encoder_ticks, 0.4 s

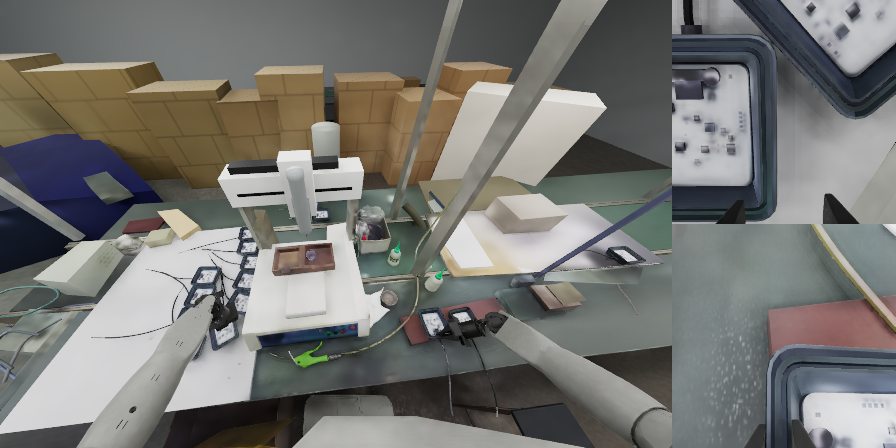R joints 0 -55 37 73 -8 30 58, 352 -355 90, -5 74 -67, 99 11 4, 11. L joints -13 41 -3 -87 99 51 -54, 404 506 114, 9 5 -99, 54 -84 1, 33. Torso joints -54. Base. Camera 157 60 965, 69 1 -73, 0 -100 -1
2047,1417,2472,2880,1957,2387,2707,11,1905,2520,2018,1061,3175,2625,1437,33,-54,0,0,2048

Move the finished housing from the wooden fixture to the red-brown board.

2037,1437,2479,2852,1970,2395,2707,0,1990,2549,1910,1186,3215,2649,1496,33,-54,0,0,2048
